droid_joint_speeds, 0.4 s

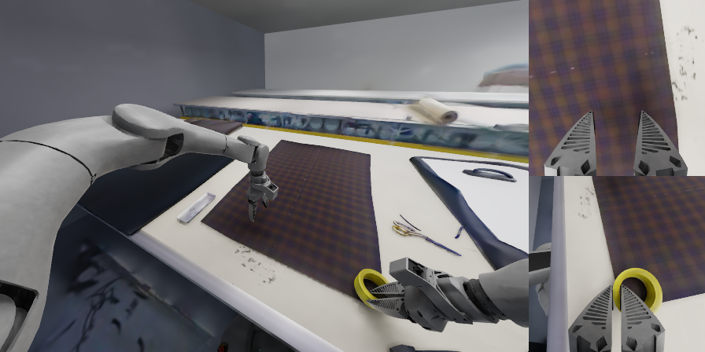R joints -129 -48 54 -153 21 -51 46, 213 -293 56, 24 32 -92, 79 -61 -1, 17. L joints -48 18 123 -74 -22 12 -63, 560 71 57, 0 1 -100, -80 60 1, 100. Base. Camera 53 26 633, 82 2 -57, 1 -100 -2

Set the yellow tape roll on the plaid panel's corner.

[0.02, -0.05, -0.08, 0.04, -0.01, 0.02, -0.05, 0.98, -0.04, -0.08, 0.05, 0.00, -0.03, -0.06, 0.03, 0.15, 0.000, 0.000, 0.000]
